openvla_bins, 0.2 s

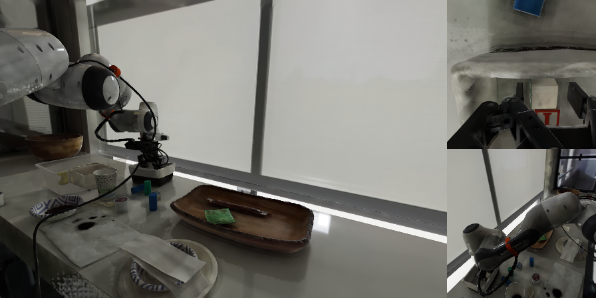R -352 126 1073, -3 97 23, -94 -10 32, 52. Camera 407, 3 -98 -21

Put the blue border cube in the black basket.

129 104 123 128 128 128 155
